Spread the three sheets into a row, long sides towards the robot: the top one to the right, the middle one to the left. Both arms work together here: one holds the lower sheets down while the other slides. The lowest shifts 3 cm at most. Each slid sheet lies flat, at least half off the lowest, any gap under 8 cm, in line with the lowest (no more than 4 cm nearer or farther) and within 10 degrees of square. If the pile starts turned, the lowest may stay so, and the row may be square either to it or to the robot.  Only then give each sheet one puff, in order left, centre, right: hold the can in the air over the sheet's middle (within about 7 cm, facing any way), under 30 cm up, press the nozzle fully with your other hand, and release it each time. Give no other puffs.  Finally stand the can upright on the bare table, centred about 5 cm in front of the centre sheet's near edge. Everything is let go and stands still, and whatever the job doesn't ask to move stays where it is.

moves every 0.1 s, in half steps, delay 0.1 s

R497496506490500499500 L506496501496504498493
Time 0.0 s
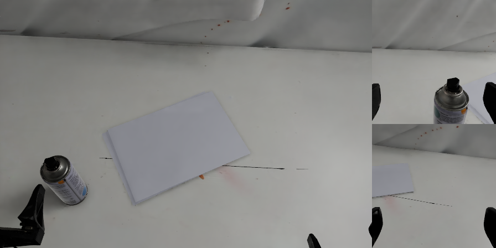C558 R566640287483527595598498518100 L429632301506515599600496494100

R495494514482498498500 L510494503492506499493
R487482537469496495487 L519490506484510497482
R479470556461496493487 L523484510480514498484
R470464573467494493475 L523486512482512498477
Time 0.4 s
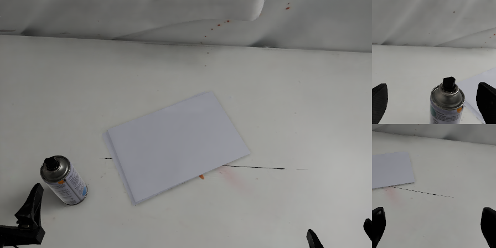C558 R564639292482546587598500520083 L431631302512523597599494489075

R465466579473492494481 L519490512484510499483
R461472582478492496491 L515494511486508499492
R471478561486494497500 L511494507488506499500
R467486561490496497481 L511496509490506501484
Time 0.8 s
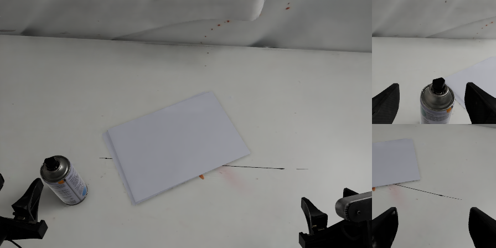C558 R559636303481558579597500523064 L434630303515530594599493486059

R459492566490494497481 L511498511488506501484
R452494576488494497491 L511498513488506501493
R461492561494494497500 L509496509492504501500
R457498560494494499481 L511498511492504501484
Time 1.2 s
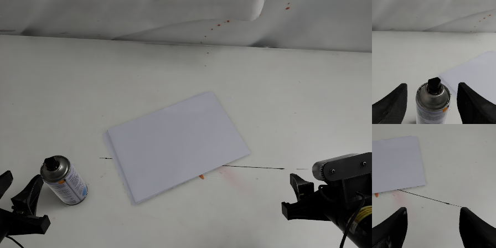C558 R553636312480564574597501526051 L435630305517535592599493485047

R453508562492494497481 L513502513490504503484
R446510571492492497491 L515502515490504505492
R457510556494494499500 L513500513492504503500
R452514554496494498483 L515500513494502504484
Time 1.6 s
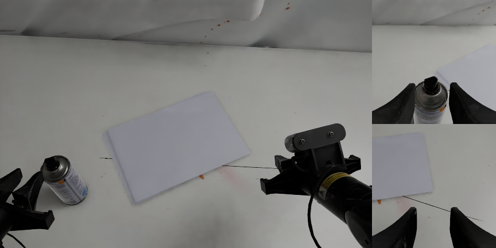C558 R547639322479570569596501528032 L437632306518540590598494483032

R447520557496492498483 L517502515494502504484
R441524561494492499492 L519504516495502506492
R452518550496494498500 L517500515496500504500
R457518542498494498484 L515500513498500504484
